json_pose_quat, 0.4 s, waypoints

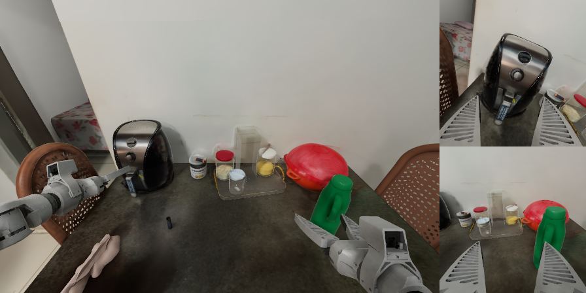R 211 -255 235, 93 2 -38, 1 -100 -3, 119. L 427 439 227, 93 -8 -36, 5 -94 34, 119. Base. Camera -117 26 662, 87 0 -50, 0 -100 -1
{"right": {"position": [0.211, -0.255, 0.235], "rotation": [0.012, -0.829, 0.005, -0.559], "gripper": 0.119}, "left": {"position": [0.427, 0.439, 0.227], "rotation": [0.129, 0.818, 0.116, 0.549], "gripper": 0.119}, "base": [0.000, 0.000, 0.000]}

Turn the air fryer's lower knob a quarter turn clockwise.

{"right": {"rotation": [0.012, -0.830, 0.005, -0.558]}, "left": {"position": [0.480, 0.435, 0.253], "rotation": [0.141, 0.799, 0.151, 0.565], "gripper": 0.120}}
